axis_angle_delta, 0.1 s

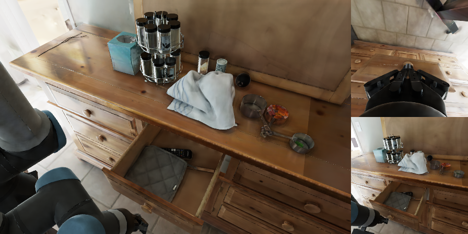R 303 -196 -143, 35 27 -90, -69 73 -5, 1. Camera 315 -437 534, 32 61 -73, 89 -46 0

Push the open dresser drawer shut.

position: 0.1 0.4 -4.2; rotation: 0.35 -0.03 -0.94 9.4; gripper: 0.0
